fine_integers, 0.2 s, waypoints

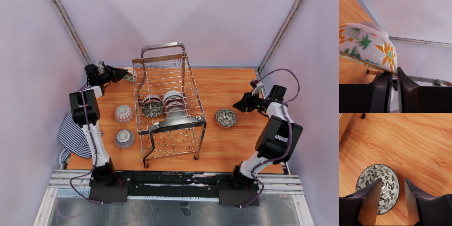R 378 -337 124, 63 62 -46, 55 -78 -29, 35. L 575 286 155, 74 -66 -13, 12 -5 99, 8. Camera -178 -5 961, 51 3 -86, 3 -100 -2
37763,-33683,12448,-22464,-5004,-11826,3483,57540,28591,15498,15665,7464,6004,789

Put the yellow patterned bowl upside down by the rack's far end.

37773,-33689,12472,-22464,-5026,-11859,3592,59955,26183,13213,15406,6680,5400,0
